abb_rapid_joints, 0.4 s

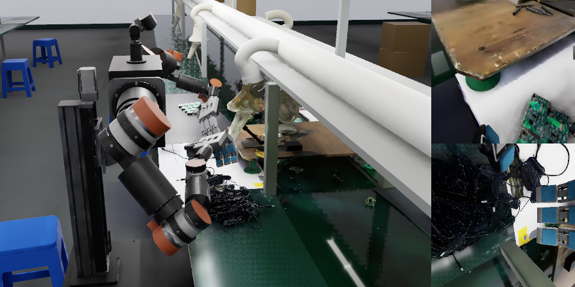R joints 130 -66 3 110 -52 -17 -107, 273 -84 114, 29 -1 -96, -77 -59 -23, 53, tips -100 -59 140, -108 -125 141, -84 -144 139, -57 -160 136. L joints -138 -29 -25 65 -140 -95 -28, 367 478 60, 64 6 -77, 9 -100 -1, 137, tips -103 38 147, -153 199 131, -123 215 130, -91 228 130. Camera 42 -1768 838, 13 93 -34, 99 -14 0
T_ROB_R: MoveAbsJ [129.8,-66.4,3.5,110.0,-51.8,-16.6,-107.2], vmax, fine, tool0;
T_ROB_R: g_MoveTo 53.3;
T_ROB_R: Set_thumb [-100.5,-58.8,140.2];
T_ROB_R: Set_index [-108.4,-124.9,141.1];
T_ROB_R: Set_middle [-83.6,-143.9,138.8];
T_ROB_R: Set_ring [-56.7,-159.8,135.5];
T_ROB_L: MoveAbsJ [-138.0,-28.7,-25.3,64.6,-140.1,-94.9,-27.6], vmax, fine, tool0;
T_ROB_L: g_MoveTo 137.0;
T_ROB_L: Set_thumb [-103.4,38.1,146.7];
T_ROB_L: Set_index [-153.3,199.2,130.6];
T_ROB_L: Set_middle [-122.9,215.1,130.2];
T_ROB_L: Set_ring [-90.7,227.6,130.3];

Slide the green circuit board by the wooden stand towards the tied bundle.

T_ROB_R: g_MoveTo 54.0;
T_ROB_R: Set_thumb [-100.0,-58.9,140.1];
T_ROB_R: Set_index [-108.0,-124.4,140.9];
T_ROB_R: Set_middle [-83.3,-143.5,138.7];
T_ROB_R: Set_ring [-56.3,-159.2,135.3];
T_ROB_L: MoveAbsJ [-139.4,-29.8,-25.2,67.3,-140.0,-92.5,-31.0], vmax, fine, tool0;
T_ROB_L: g_MoveTo 140.4;
T_ROB_L: Set_thumb [-103.3,38.3,146.6];
T_ROB_L: Set_middle [-122.5,214.5,130.6];
T_ROB_L: Set_ring [-90.4,227.0,130.6];
